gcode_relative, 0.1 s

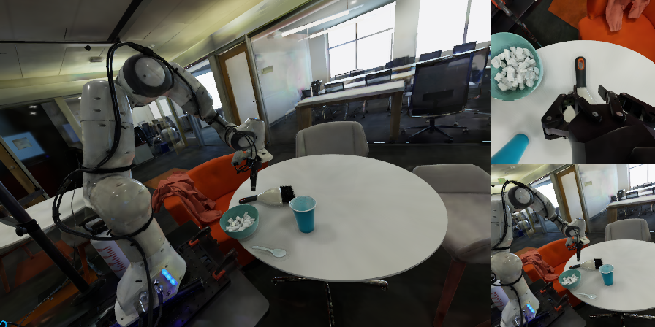R 510 84 89, -18 21 -96, 72 70 1, 56. Camera 48 -582 550, 52 77 -37, 74 -62 -25

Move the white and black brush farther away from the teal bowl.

G91 G1 X0.0 Y0.0 Z0.0 A0.0 B-0.2 C-0.1 S56.6
